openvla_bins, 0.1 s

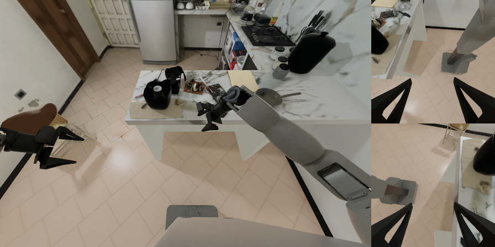R 81 -7 633, -59 48 65, -14 -85 50, 89. L -410 100 470, 70 31 64, 14 82 -55, 89. Base. Head 0 56. Camera 734, 0 -56 -83

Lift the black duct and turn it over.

119 125 120 126 121 114 252 128 128 128 128 128 128 252 128 128 128 128 128
